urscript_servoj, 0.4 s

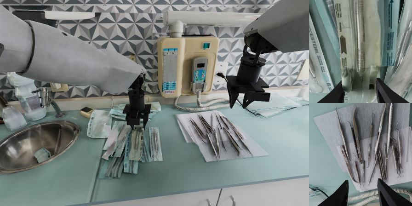R joints 22 -166 -11 96 -18 51 33, 606 -217 156, 12 -2 -99, 14 99 0, 38. L joints -50 159 36 -83 12 -51 49, 665 130 24, -1 0 -100, 3 100 0, 41. Torso joints -520. Base. Camera 150 59 394, 89 1 -45, 0 -100 -1
servoj([0.3889, -2.9056, -0.1994, 1.6777, -0.3088, 0.8880, 0.5687]) # right
rq_move(146) # right
servoj([-0.8780, 2.7740, 0.6214, -1.4419, 0.2083, -0.8971, 0.8530]) # left
rq_move(139) # left
set_torso([-0.520])
set_base([0.000, 0.000, 0.0000])

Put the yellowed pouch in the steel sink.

rq_move(144) # right
servoj([-0.7725, 2.7923, 0.6002, -1.4524, 0.3195, -0.9454, 0.9303]) # left
rq_move(155) # left
set_base([0.000, 0.000, 0.0002])
